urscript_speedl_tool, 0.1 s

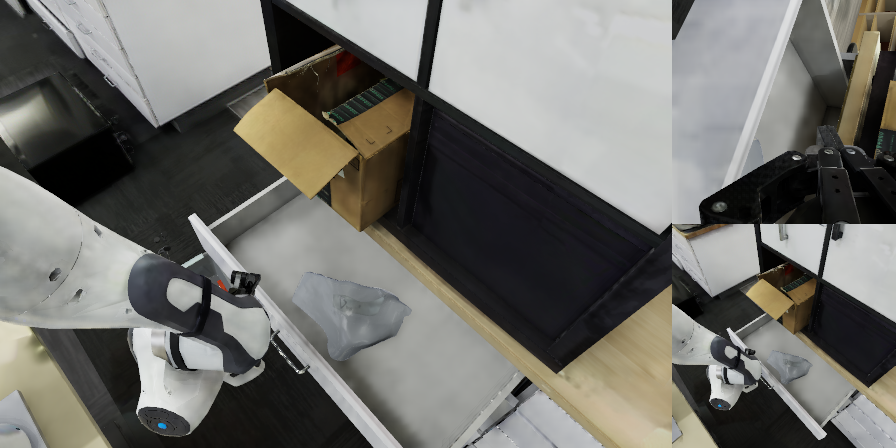R -179 789 415, 16 49 86, 11 -87 48, 0. Camera 815, -2 82 57, 100 3 0

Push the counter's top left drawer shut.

speedl(in_tool([0.048, -0.099, -0.046, 0.08, -0.02, 0.02]), a=5)
rq_move(254)
